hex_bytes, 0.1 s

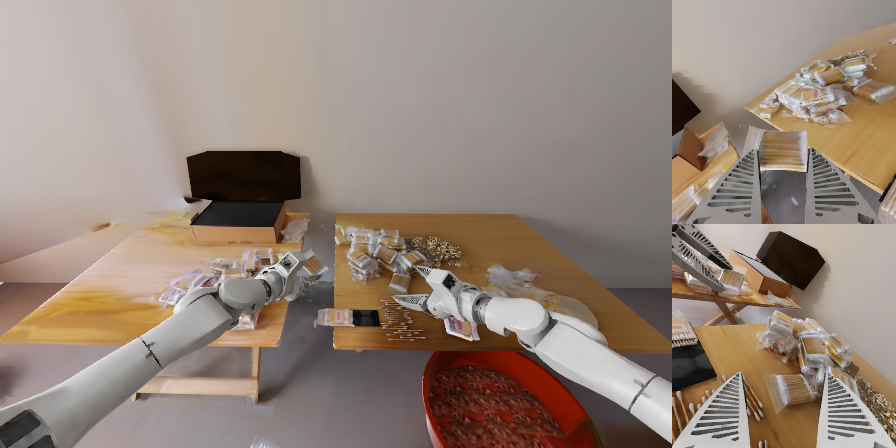R 208 552 610, -45 41 79, 64 -47 61, 103. L -80 540 664, 39 42 82, 73 41 -55, 64. Base. Camera 634, 0 50 87, 100 0 0

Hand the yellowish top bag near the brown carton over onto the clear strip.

8267F481682D8247AB22481B8447F87B78328679A2800800800
